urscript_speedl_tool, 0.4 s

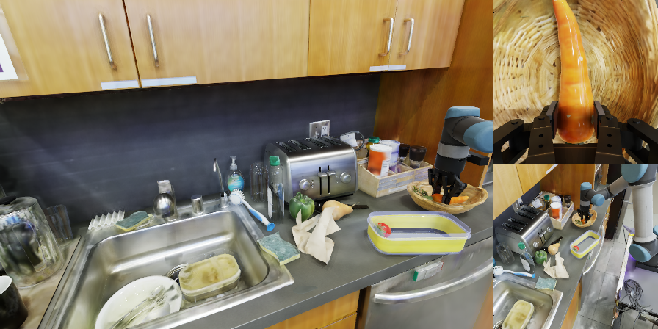R 640 434 725, 0 100 0, 2 0 -100, 33. Camera 485, -2 35 94, 100 6 0

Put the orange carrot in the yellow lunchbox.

speedl(in_tool([-0.019, 0.014, -0.169, 0.00, 0.00, 0.00]), a=5)
rq_move(254)
